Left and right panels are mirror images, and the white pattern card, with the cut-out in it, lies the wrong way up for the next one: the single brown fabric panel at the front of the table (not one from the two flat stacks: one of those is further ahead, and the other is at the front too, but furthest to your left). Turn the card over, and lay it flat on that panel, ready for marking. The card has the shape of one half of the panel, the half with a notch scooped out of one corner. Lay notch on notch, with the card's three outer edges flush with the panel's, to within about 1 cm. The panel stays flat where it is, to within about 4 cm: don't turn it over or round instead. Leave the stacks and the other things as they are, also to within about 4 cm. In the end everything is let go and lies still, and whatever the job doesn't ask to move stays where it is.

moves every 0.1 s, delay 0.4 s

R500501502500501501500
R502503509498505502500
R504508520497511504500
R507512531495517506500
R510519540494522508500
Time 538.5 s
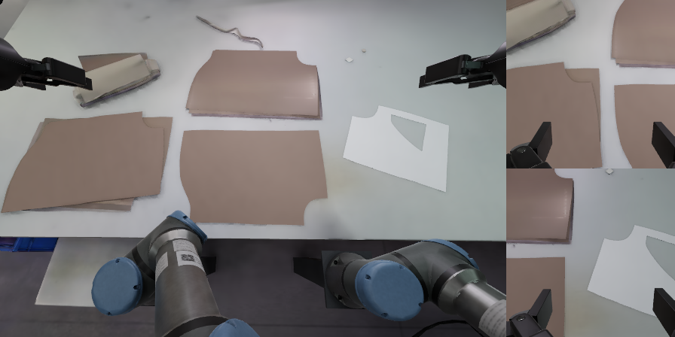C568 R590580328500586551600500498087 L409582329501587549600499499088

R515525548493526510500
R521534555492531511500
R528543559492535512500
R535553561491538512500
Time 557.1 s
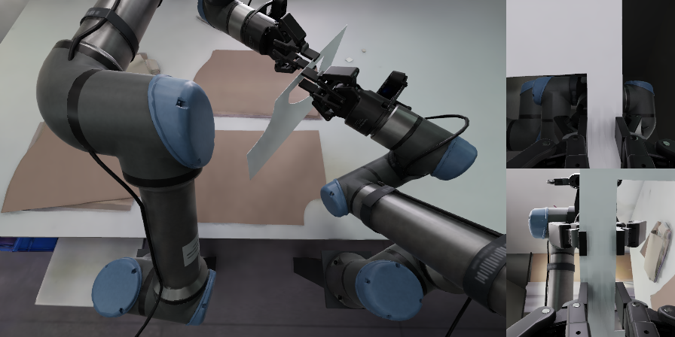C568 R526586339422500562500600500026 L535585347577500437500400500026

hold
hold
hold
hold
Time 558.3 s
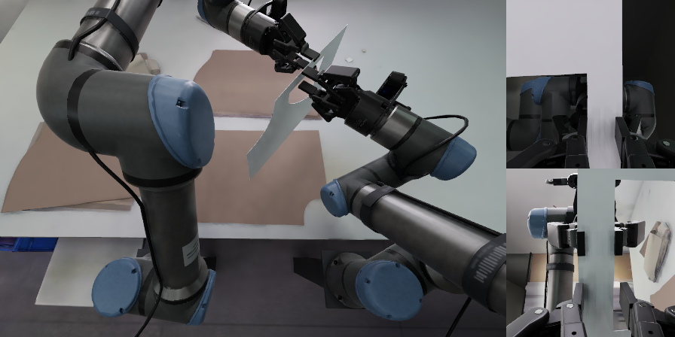C568 R526586339422500562500600500047 L535585347577500437499400499026

R545470499499499479500
R545470499499498478500
R545471499499498478500
R546470499499498478500
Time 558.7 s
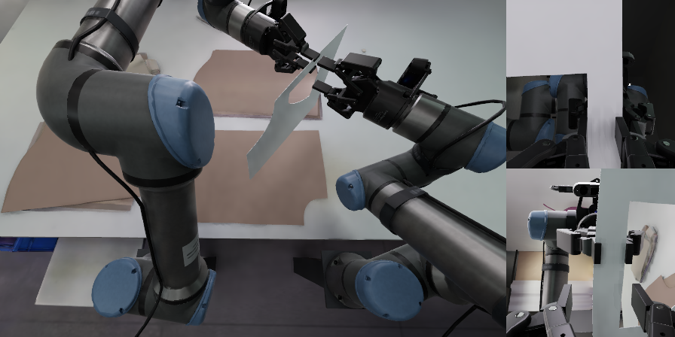C568 R536580338422514561516599498055 L535585347577500437499400499026

R545471499499499479500
R546471500499499478500
R546471500499499478500
R546471500499498478500
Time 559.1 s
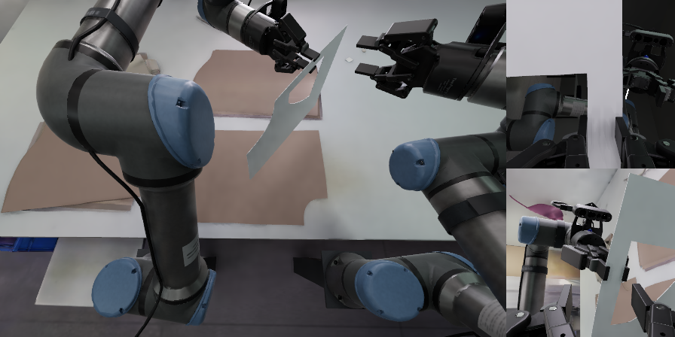C568 R552570338428536559542591496055 L535585347577500437499400499026

R546471500499498478500
R529482500500499486500
R513491500500500494500
hold
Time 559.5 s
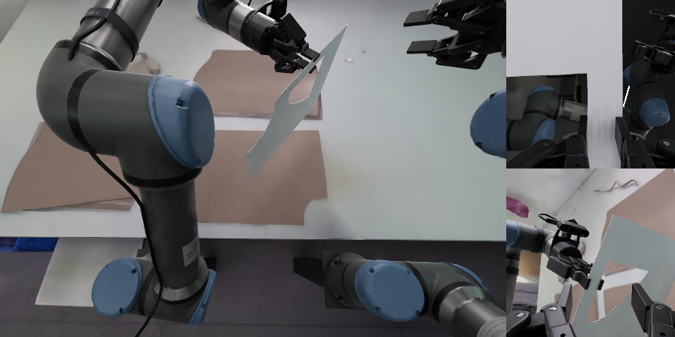C568 R569560338440555557565576496055 L535585347577500437499400499026

hold
hold
hold
L500500500503497507490
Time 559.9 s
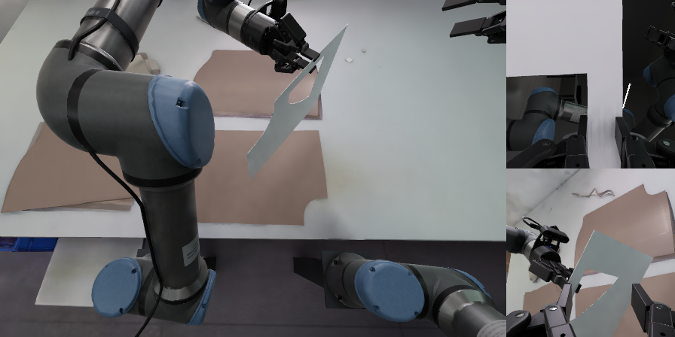C568 R576555338446563556574567496055 L535585347577500437499400499026

L500501500505495515490
L500501500507493520490
L500501501507493520490
L500501501507493519490
L500501500507493520490
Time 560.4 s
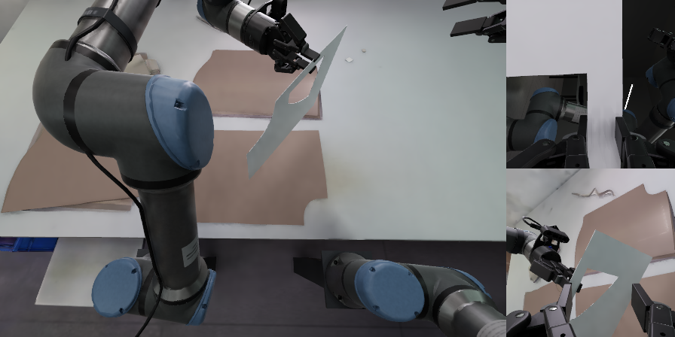C568 R576555338446563556574567496055 L535586347579508439507400496026

L500501499507493520490
L500501500507493520490
L500501500507493519490
L500501500507493519490
